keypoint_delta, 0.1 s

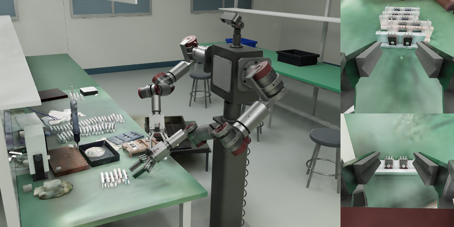R -66 826 1672, 4 81 -59, -100 0 -7, 54. L -177 840 1480, -79 54 -29, -34 1 94, 54. Camera 871, 0 34 94, 100 0 0

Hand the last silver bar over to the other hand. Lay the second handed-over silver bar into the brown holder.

R500499499506500501497501500 L500500500498500505501500496
